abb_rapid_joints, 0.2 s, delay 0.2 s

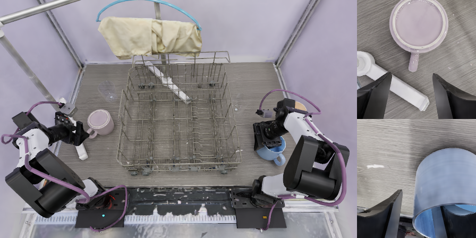R joints -19 83 47 -50 -11 -23, 204 -353 49, 13 15 -98, 9 -99 -14, 43. L joints 44 76 47 -40 47 62, 261 414 115, 69 -35 -64, -46 -89 -1, 66. Camera -112 -6 856, 50 1 -87, -1 -100 -1
T_ROB_R: MoveAbsJ [-19.0,82.6,46.9,-49.9,-10.7,-22.8], vmax, fine, tool0;
T_ROB_R: g_MoveTo 43.5;
T_ROB_L: MoveAbsJ [43.6,75.8,47.0,-39.6,47.2,62.3], vmax, fine, tool0;
T_ROB_L: g_MoveTo 65.7;

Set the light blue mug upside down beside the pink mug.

T_ROB_R: MoveAbsJ [-19.0,82.9,47.9,-51.2,-11.1,-22.9], vmax, fine, tool0;
T_ROB_R: g_MoveTo 44.6;
T_ROB_L: g_MoveTo 66.2;
